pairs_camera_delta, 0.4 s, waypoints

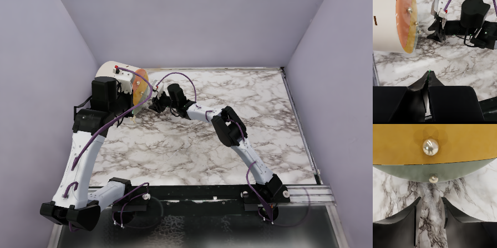R -181 -107 1078, -90 -17 40, 36 -80 48, 37. L -209 -72 778, 19 -39 90, 97 21 -12, 2. Camera 954, 0 -50 -87

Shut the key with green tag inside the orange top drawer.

R: position x=+6 y=-48 z=-87 rotation rx=+4.2 ry=-7.5 rz=+4.8 grip=+1 | L: position x=+1 y=+0 z=+0 rotation rx=+0.2 ry=+0.0 rz=+0.2 grip=-2
